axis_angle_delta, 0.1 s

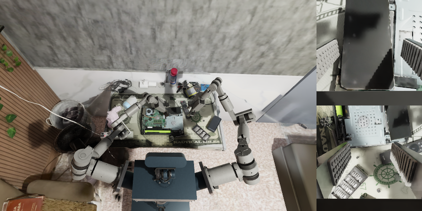R 468 -192 189, 1 30 -95, 100 -9 -2, 54. L 553 -65 36, 6 -58 -81, -99 -12 1, 78. Camera -162 29 1341, 51 0 -86, 2 -100 1

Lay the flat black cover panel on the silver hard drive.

right position: 0.0 0.0 0.0; gripper: 5.5
left position: 0.2 0.1 0.9; rotation: 0.08 -0.49 0.87 0.4; gripper: 8.1
